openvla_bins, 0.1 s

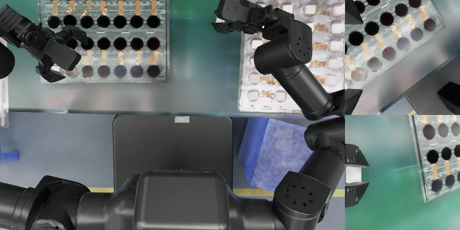R 143 -300 997, -43 -23 87, 23 -96 -15, 28. L -282 -160 931, 20 6 98, -59 81 7, 108. Camera 1070, 0 10 -100

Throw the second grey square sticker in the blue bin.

138 146 122 130 115 138 34 128 128 128 128 128 128 254
